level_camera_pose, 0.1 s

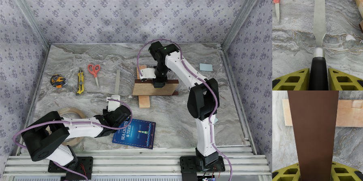R 103 844 519, -12 99 -1, -7 0 100, 22. L -106 909 415, 0 61 79, 100 1 -1, 20. Camera 971, 0 87 49, 100 0 0
R526711380488599499493500600022 L473727354500561579600501499020

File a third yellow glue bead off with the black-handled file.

R526712380488599499495500600000 L473727355503563578600501496000
